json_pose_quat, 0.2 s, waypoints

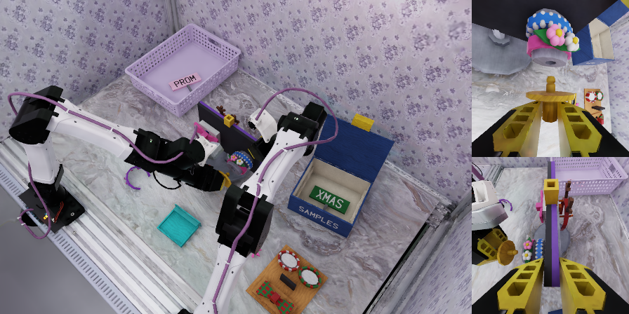R 441 -90 177, -1 72 -69, 100 0 -1, 18. L 315 -63 105, 54 -43 -73, 2 -85 52, 18. Camera -68 -481 1057, 42 38 -82, 67 -74 -1
{"right": {"position": [0.441, -0.090, 0.177], "rotation": [0.281, -0.650, -0.651, -0.275], "gripper": 0.018}, "left": {"position": [0.315, -0.063, 0.105], "rotation": [0.258, 0.925, 0.086, 0.265], "gripper": 0.018}}

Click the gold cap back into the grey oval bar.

{"left": {"position": [0.325, -0.061, 0.103], "rotation": [0.255, 0.927, 0.082, 0.264], "gripper": 0.000}}
